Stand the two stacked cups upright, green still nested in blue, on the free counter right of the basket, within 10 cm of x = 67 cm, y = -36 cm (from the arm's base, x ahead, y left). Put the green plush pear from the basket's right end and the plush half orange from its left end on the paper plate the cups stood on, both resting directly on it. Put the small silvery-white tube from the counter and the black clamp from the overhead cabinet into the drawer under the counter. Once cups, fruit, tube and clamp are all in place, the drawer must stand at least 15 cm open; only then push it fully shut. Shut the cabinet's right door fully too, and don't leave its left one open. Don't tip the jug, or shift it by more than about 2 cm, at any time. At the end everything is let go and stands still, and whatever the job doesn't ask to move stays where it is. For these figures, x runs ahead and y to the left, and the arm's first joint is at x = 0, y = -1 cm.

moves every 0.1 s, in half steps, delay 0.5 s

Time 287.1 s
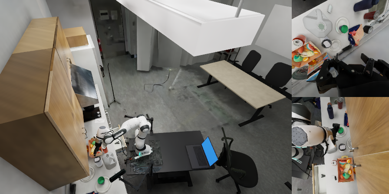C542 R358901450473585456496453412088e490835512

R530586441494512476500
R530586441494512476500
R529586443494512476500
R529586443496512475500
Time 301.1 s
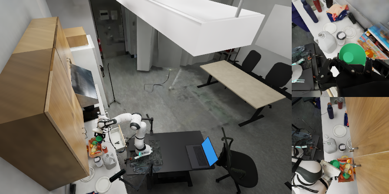C542 R349924510485583446403498525080e471835519

R466534584497502497490
R463534585496502499490
R461534583496504499490
R460534582493504499490
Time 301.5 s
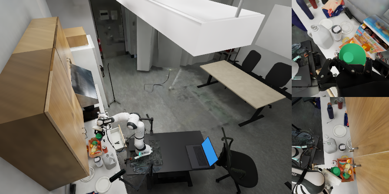C542 R344930523483584448404499529080e463836521

R461536580493504499490
R461536580493504499490
R460538582494504500490
R458540581494502500490
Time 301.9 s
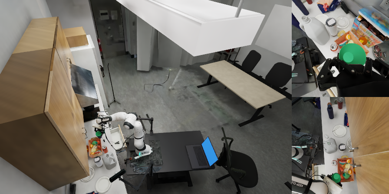C542 R339936536482585450405499532080e455839524

R460540579494502500490
R458542578494504500490
R458544578494504500490
R458544578494504500490
